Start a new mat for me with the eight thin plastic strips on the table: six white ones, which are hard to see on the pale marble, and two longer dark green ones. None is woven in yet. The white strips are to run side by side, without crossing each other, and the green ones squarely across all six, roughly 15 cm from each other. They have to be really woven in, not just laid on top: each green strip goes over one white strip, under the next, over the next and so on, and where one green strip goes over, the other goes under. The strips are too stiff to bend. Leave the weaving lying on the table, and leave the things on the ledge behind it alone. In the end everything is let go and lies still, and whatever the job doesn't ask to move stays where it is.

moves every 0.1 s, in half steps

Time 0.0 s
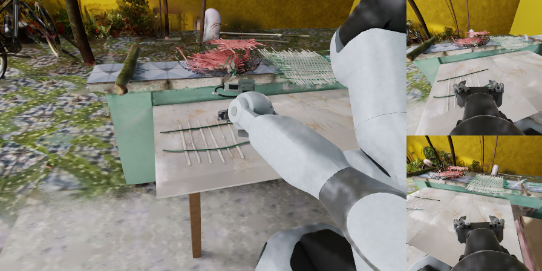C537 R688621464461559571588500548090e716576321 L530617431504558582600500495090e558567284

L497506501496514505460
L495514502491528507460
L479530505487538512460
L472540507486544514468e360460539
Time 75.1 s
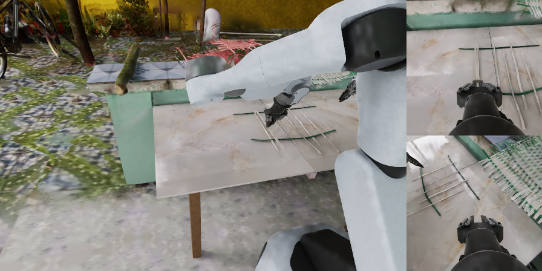C537 R674650513461591515536500593027e738522444 L573654465493592539598499518009e502567390

L581528506
L561542503
L531544496
L517536493
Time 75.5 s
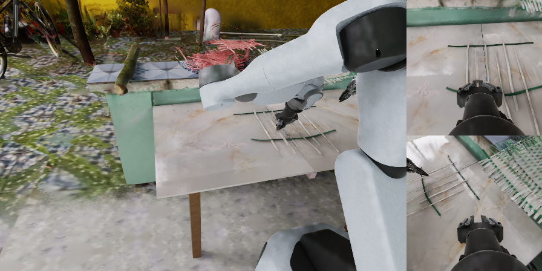C537 R674650513461591515536500593027e738522444 L583660466494592540598499517010e509574397

L506522496
L506514496e502494511
L503508497498502499514e500488513
L503502499497502501513
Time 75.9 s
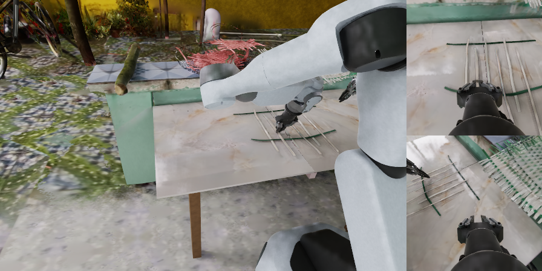C537 R674650513461591515536500593027e738522444 L584663466494592539598499517015e509574398

L503494499500502500517
L503488497500502500509
L503492497500500500505
L504496499
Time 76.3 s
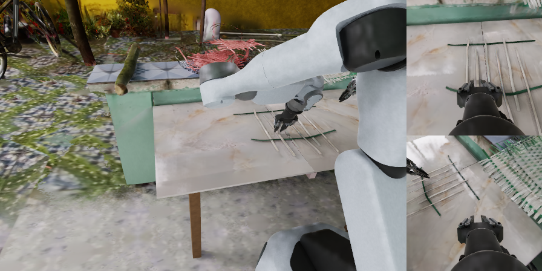C537 R674650513461591515536500593027e738522444 L583661466493592539599500517027e509573398

L504498499e500492506
L504500499e498492506
L505500498
L506502496
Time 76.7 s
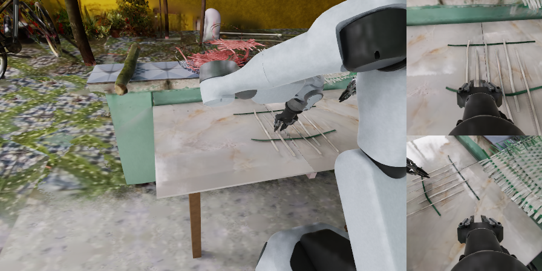C537 R674650513461591515536500593027e738522444 L584661466493592539598500517028e509572399

L505502498
hold
hold
hold
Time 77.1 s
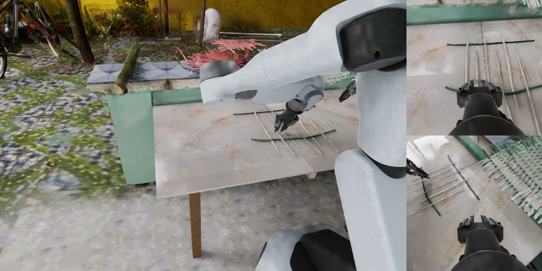C537 R674650513461591515536500593027e738522444 L584661466494592539599500517028e509572399

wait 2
R485500499500494500500 L501488498
R470500500500490500500 L503476497
R439502499500484500500 L520458486502500501540
R415504501500482500500 L536448477503500499540
